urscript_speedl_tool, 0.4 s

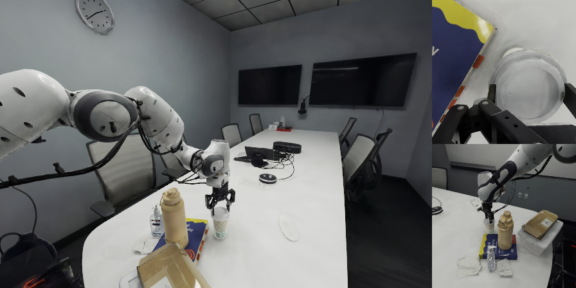R 14 526 702, -1 100 -1, 92 1 38, 75. Camera 653, 0 27 96, 100 1 0

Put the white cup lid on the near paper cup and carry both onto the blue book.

speedl(in_tool([-0.002, -0.001, -0.060, 0.00, 0.00, 0.00]), a=5)
rq_move(37)
